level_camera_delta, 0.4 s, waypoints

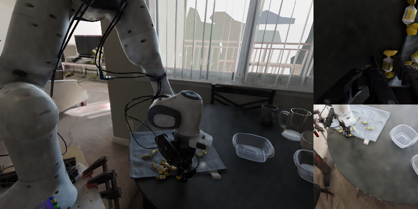R 103 537 530, -2 100 1, -34 -1 94, 32. Camera 557, 0 40 92, 100 0 0

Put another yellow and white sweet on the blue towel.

R503503494499500498499
